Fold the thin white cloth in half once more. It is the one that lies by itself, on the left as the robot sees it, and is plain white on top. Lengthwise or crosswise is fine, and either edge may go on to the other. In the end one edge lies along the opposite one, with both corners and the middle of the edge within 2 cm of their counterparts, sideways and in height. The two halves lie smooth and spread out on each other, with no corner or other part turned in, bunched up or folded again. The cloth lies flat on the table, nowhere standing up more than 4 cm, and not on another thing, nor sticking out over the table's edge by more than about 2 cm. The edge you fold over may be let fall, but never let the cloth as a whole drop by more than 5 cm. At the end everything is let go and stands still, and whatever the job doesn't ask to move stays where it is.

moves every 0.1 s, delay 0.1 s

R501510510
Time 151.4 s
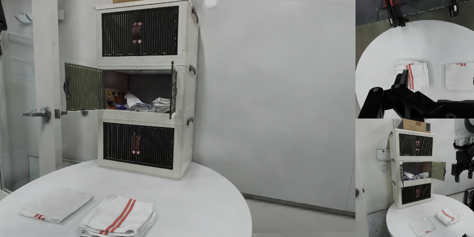C507 R410496335517598495408517536087e393405222

R502520520500499501500
R504530530500499502494
R505537535500499502494
R507540538499499502495
R507530530
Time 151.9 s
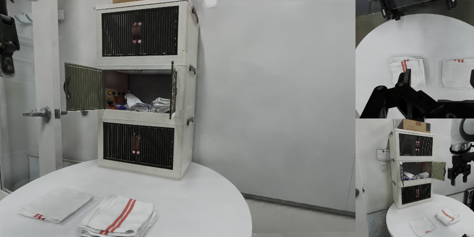C507 R410503342515599497408515535081e394401230

R507529530499499501491
R507528534499498501491
R508531538500498501493
R507525532
R507528533499498501490
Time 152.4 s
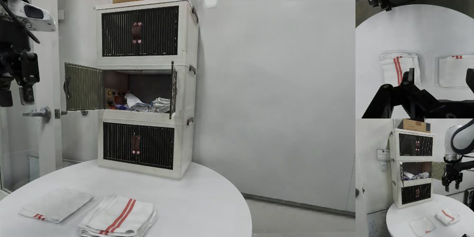C507 R411515351512599497407512535072e397395247

R507530535500497501490
R508534539500497501492
R507528532
R506531532499498501490
R506533534500498501490
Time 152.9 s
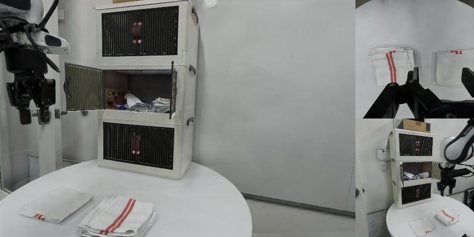C507 R413525360510599497406510533061e401393265

R506537537500498502492
R506530531
R506533531500498501491
R506535533501498501491
R506539535501498501494
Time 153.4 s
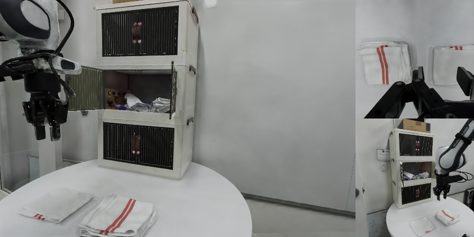C507 R414537369508600497405508531046e406395282

R505531529
R506534529501500501495
R507537531501500502494
R507541533502500502495
R507534527
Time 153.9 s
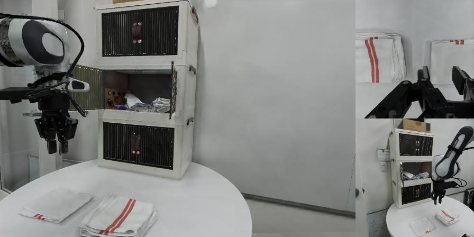C507 R414549377505600498405506529038e410400298

R507537527501499501500
R506539527
R506542530501499501500
R505534525
R505537524502499501500
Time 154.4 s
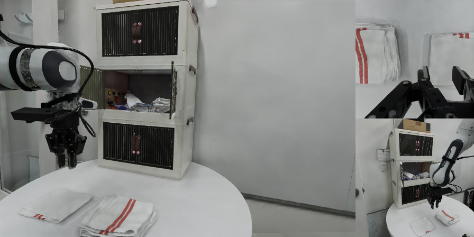C507 R415562384503600498404503528038e415408311

R505536523
R505535522502499501500
R504532520
R503527519
R504522516
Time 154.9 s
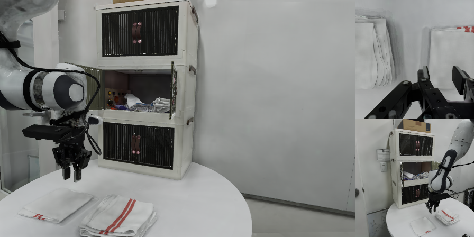C507 R416574389501600498404501528038e418417321

R504518514502498500500
R504515513502498500500
R503512512502498499500
R504511511502497499500
R504511510502497499500
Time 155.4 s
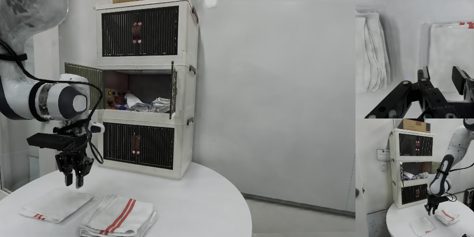C507 R416580391499600499404500529038e419422325

R504511510502497499500
R504509509
R504506508
R504503508
R504501508
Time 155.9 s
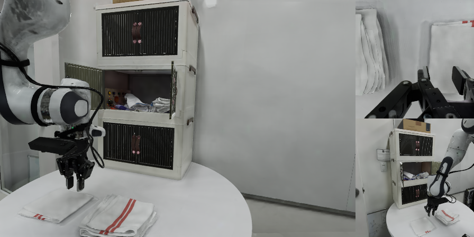C507 R416583392499600499404499528038e420425327

R504500507
R503501507
R503501505
R501501503
R501501502
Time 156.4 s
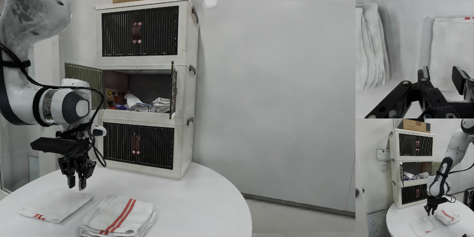C507 R417583393500600500404500526038e420425327

hold
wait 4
R499509500
R498518500
R498528500500501500500
R498532500
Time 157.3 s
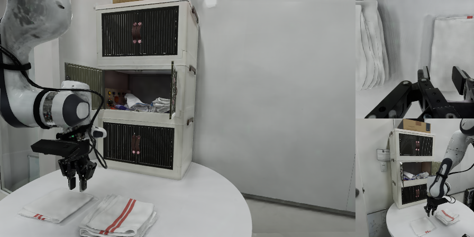C507 R417585393500600501403500526038e420427329

R498532501
R499526502
R499521503500502500500
R500516504
R500513504
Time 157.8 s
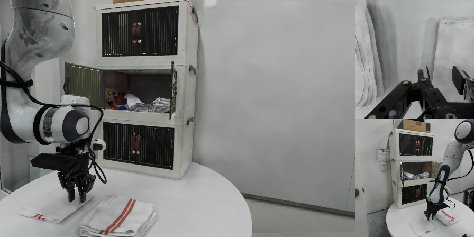C507 R417595393500600500403500525038e419435334

R500511503
R499508502
R499508502
R499508502
R499508501
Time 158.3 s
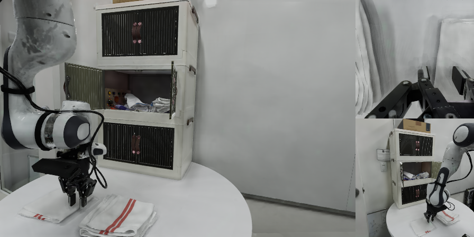C507 R417599393500600500403500525038e419438335

R499506501
R499504501
R499502501
R499502501
R499502501
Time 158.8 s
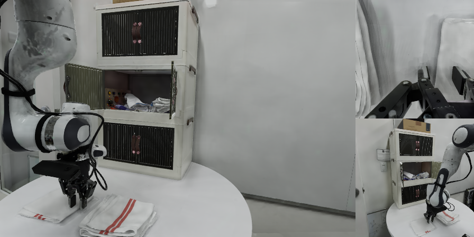C507 R417600393500600500403500525038e419439336

R499502500
R499502500500502500463
R499502500500501500463
R500502499499501500465
R502503497499501500475
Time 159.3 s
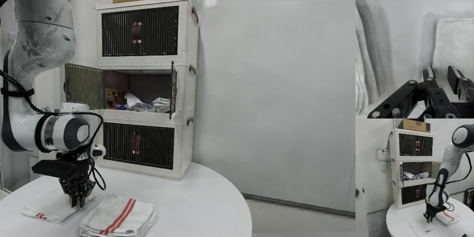C507 R416600395500600501404500527021e419439336

R502504495498500501485
R499504495498500501492
R499503495499500501492
R499503495499500501492
R499503495
R499503495
R499503495
R499503495
R499503495
R499503495
R499503495
R499503495
R499503495
R499503495
R499503495
R499503495
R499503495
R499503495
R499503495
R499503495
R499503495
R498492495498500500492
R496481496498500499492
R489466498497500494492
R483451500495500489492
R472441504494500483492
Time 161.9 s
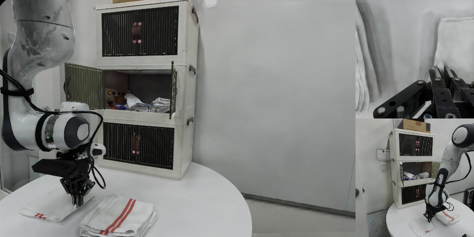C507 R416599395503600500404503528009e416438336

R463436507494500479492
R458443509495500478492
R457454510495500478492
R466467509496501482492
R469479511496501482492
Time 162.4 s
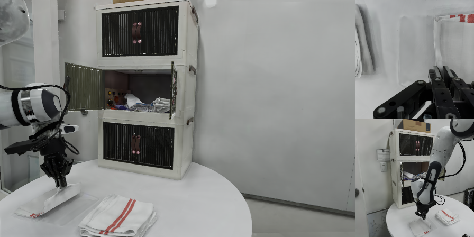C507 R400584397527596492407528525009e392430331

R471488513495501481492
R473494514496501483492
R468504517496500482492
R466511517495500481492
R471512517496500482492
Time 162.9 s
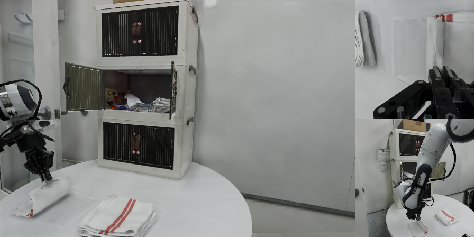C507 R387582400547587486416549523009e377437331

R473515517496500484492
R478515517497500486492
R481514516497501488492
R483514516498500491492
R487512514499500495492
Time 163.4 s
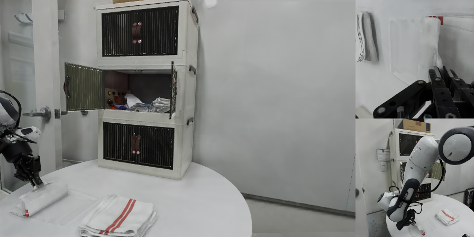C507 R378587402564575482428566520009e367453333

R490513512
R495512508499501498492
R496506506
R493501506
R492499505499501498492
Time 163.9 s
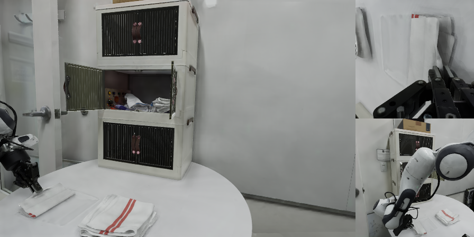C507 R376594404567572483431569520009e364464334

R491498504
R491497503
R492495503
R493494503
R493493502
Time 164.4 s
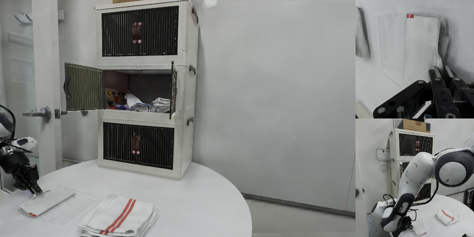C507 R375597405569571482432571519009e363468334

R494492502
R494492501
R494492501
R495493500
R496494499
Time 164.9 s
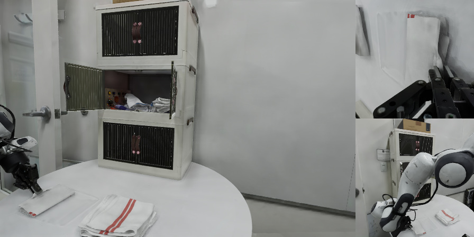C507 R374596406569571483432571520009e363469334

R497496498
R498497497
R499498497
R500498498
R500498498
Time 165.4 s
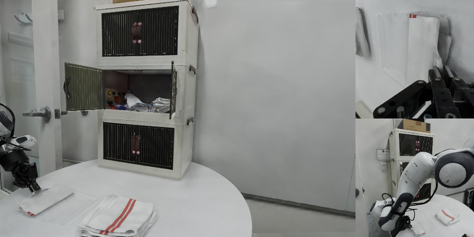C507 R373595406568571482432571520009e363469334

R501498499
R501498499
R501498499
R501498499
hold
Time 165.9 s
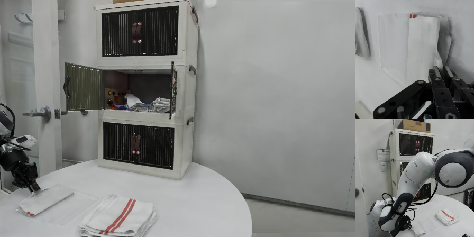C507 R373595406568571481432571519009e363469334

hold
hold
R501500498
hold
hold
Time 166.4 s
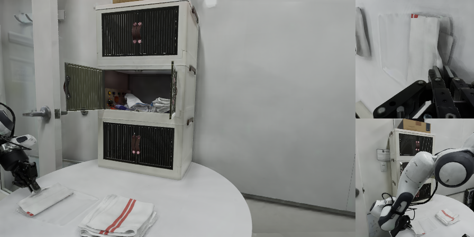C507 R373595406568571481432571519009e363468334

hold
hold
hold
hold
R499501501500500500528
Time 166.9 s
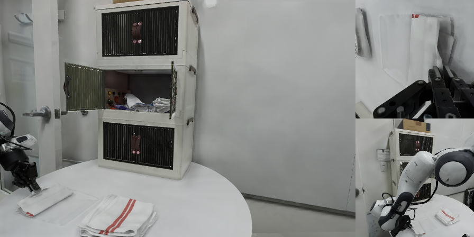C507 R373594406568571481432571519009e363468334

R499500501500500500528
R497496502500500501527
R495491502500500502517
R491477503502500508508
R488464503503500513500
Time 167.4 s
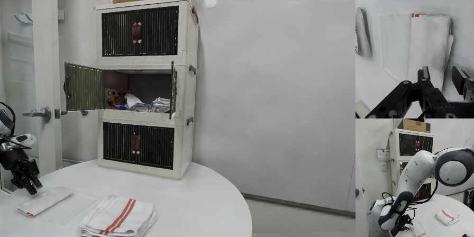C507 R373593406568571481431570520037e364466334

R490451501505500519500
R493442498505501524500
R498455493503501518500
R502471489501501512500
R501489488500500506500
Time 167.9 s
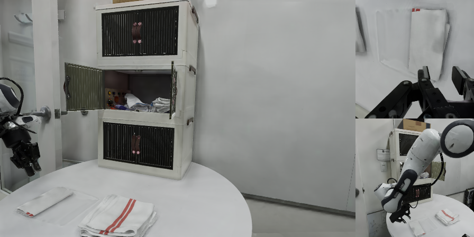C507 R369577410551585486419553524037e369447332

R499502490
R498507494
R498506498
R499503501
R500500503
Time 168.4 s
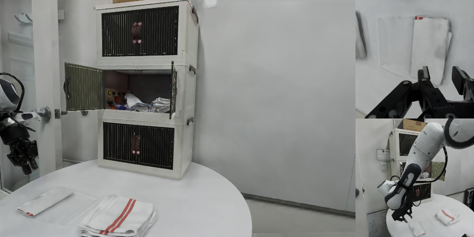C507 R369576406548586486417550523037e371441330

R500500504
R500499503
R500499503
R500499503
R500499503
R500500503
R500500502
hold
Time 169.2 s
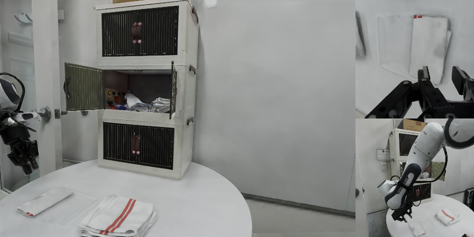C507 R369576407548587486417550524037e372441330

hold
hold
hold
hold
hold
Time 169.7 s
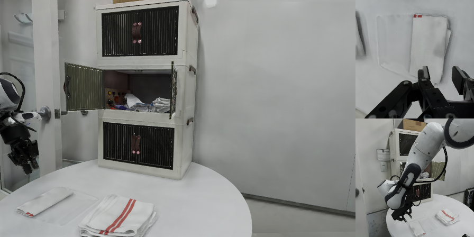C507 R369576407548587486417550524037e372441331

hold
hold
hold
hold
hold
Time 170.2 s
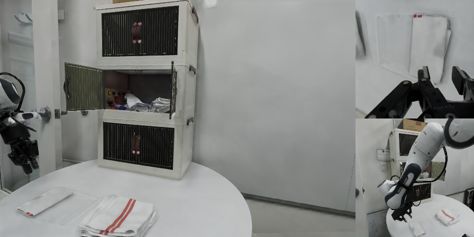C507 R369576407548587486417550524037e372441331

hold
hold
hold
hold
hold
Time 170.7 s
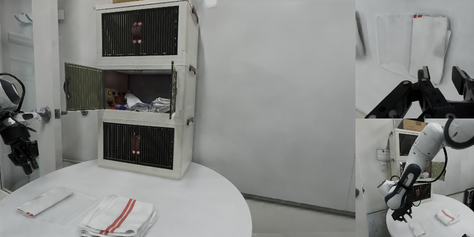C507 R369576407548587486417550524037e372441331

done
